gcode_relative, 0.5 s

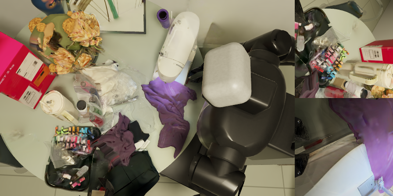R 178 -255 20, 55 38 -74, 81 -48 35, 22. L 376 453 249, 76 -29 -58, -36 -93 -1, 92. Camera 192 287 1258, 12 -26 -96, -90 -43 0

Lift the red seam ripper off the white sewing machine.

T1 G91 G1 X0.6 Y1.2 Z-1.7 A0.0 B0.0 C0.0 S22.3
